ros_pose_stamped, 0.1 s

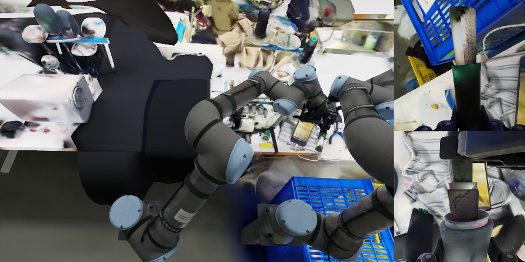R 495 -551 162, 21 31 -93, 36 86 36, 53. L 398 -510 140, -27 -54 -79, 40 69 -61, 27. Camera -129 25 1067, 47 3 -88, 3 -100 -2
right_pose: {position: {x: 0.4952, y: -0.5507, z: 0.1619}, orientation: {x: 0.203, y: 0.961, z: 0.174, w: 0.072}}
right_gripper: {position: 0.0531}
left_pose: {position: {x: 0.3984, y: -0.5098, z: 0.1403}, orientation: {x: -0.239, y: -0.917, z: 0.313, w: 0.065}}
left_gripper: {position: 0.0267}

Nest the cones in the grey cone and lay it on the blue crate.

right_pose: {position: {x: 0.4769, y: -0.5436, z: 0.1596}, orientation: {x: 0.203, y: 0.961, z: 0.174, w: 0.072}}
right_gripper: {position: 0.0136}
left_pose: {position: {x: 0.3980, y: -0.5100, z: 0.1403}, orientation: {x: -0.239, y: -0.917, z: 0.314, w: 0.065}}
left_gripper: {position: 0.0002}
